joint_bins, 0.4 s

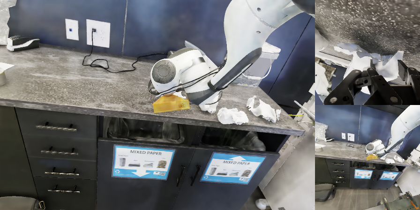R joints 4 48 9 -94 -111 145 108, 773 102 35, 73 -33 -60, 18 94 -31, 43. Camera 28 367 451, 81 -25 -53, -18 -97 18

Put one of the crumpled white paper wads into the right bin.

126 110 129 115 135 131 121 8
